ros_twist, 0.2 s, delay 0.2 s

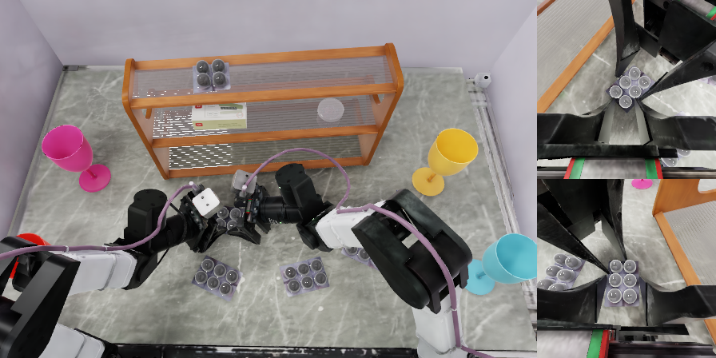R 311 80 24, 11 93 -36, 99 -13 -2, 66. L 299 116 27, 52 -72 -46, -81 -59 1, 41. Camera -4 -7 852, 44 1 -90, 2 -100 -1

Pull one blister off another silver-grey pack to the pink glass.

right_twist: {linear: {x: 0.000, y: 0.000, z: 0.000}, angular: {x: 0.00, y: 0.00, z: 0.00}}
right_gripper: {position: 0.051}
left_twist: {linear: {x: 0.000, y: 0.000, z: 0.000}, angular: {x: 0.00, y: 0.00, z: 0.00}}
left_gripper: {position: 0.027}
